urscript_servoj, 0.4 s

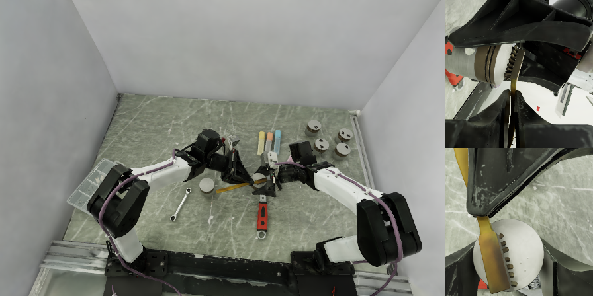R joints 16 83 42 -16 -64 -54, 242 -91 107, -1 93 -36, 100 1 0, 55. L joints -37 102 61 6 54 -64, 232 -67 159, -10 -93 -34, 3 -35 94, 6. Camera -109 26 901, 53 0 -85, -1 -100 0
servoj([0.2776, 1.4566, 0.7327, -0.2797, -1.1239, -0.9497]) # right
rq_move(95) # right
servoj([-0.6501, 1.7875, 1.0580, 0.0960, 0.9356, -1.1142]) # left
rq_move(237) # left

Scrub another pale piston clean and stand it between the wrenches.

servoj([0.2771, 1.4508, 0.7330, -0.2737, -1.1212, -0.9439]) # right
rq_move(213) # right
servoj([-0.6606, 1.8152, 1.0964, 0.0388, 0.9039, -1.0954]) # left
rq_move(255) # left
